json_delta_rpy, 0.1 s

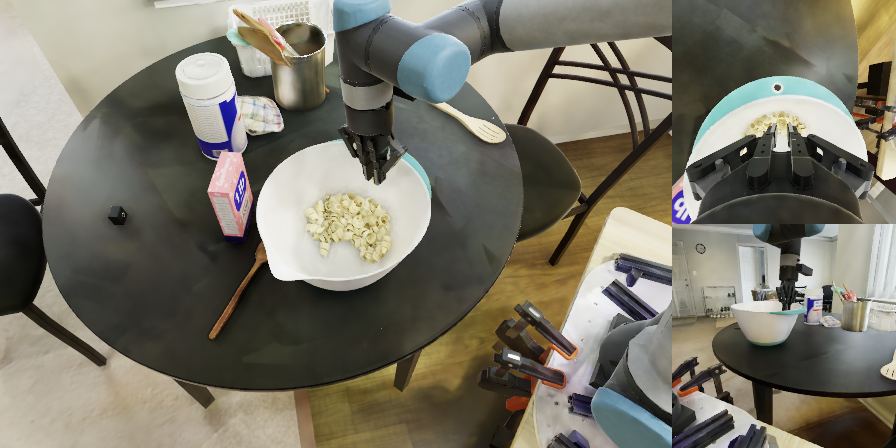R 525 -21 150, -16 1 -99, -98 11 16, 15. Camera 273 446 732, 34 -47 -82, -81 -58 0

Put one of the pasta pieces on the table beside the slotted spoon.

{}
